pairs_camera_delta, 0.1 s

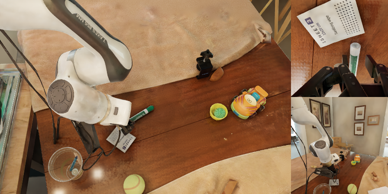R -58 75 808, 35 23 91, -53 -75 40, 36. Camera 785, 0 -46 -89

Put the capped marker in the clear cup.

position x=+9 y=+2 z=+15 rotation rx=+0.4 ry=-0.3 rz=-0.5 grip=-1
